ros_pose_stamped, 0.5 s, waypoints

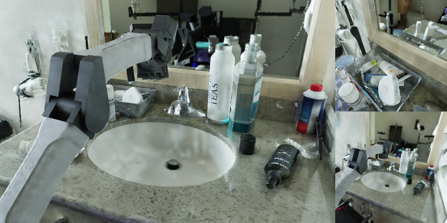R 624 42 141, 65 64 -40, 69 -72 -3, 74. Camera -118 -316 404, 86 31 -41, 34 -94 0
pose: {position: {x: 0.6240, y: 0.0422, z: 0.1411}, orientation: {x: -0.781, y: -0.305, z: -0.501, w: 0.217}}
gripper: {position: 0.0740}

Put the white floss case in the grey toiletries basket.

pose: {position: {x: 0.6238, y: 0.0422, z: 0.1445}, orientation: {x: -0.778, y: -0.306, z: -0.504, w: 0.216}}
gripper: {position: 0.0735}
